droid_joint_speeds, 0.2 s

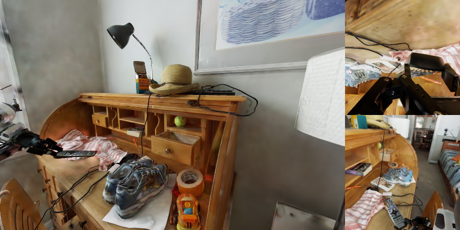R joints 42 18 10 -139 -78 122 148, 404 258 114, 65 -45 -61, 54 84 -5, 50. Camera 316 -596 438, 77 60 -19, 62 -79 1

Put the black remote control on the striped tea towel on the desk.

[0.16, 0.42, 0.03, 0.33, 0.01, -0.19, 0.07, 0.87]
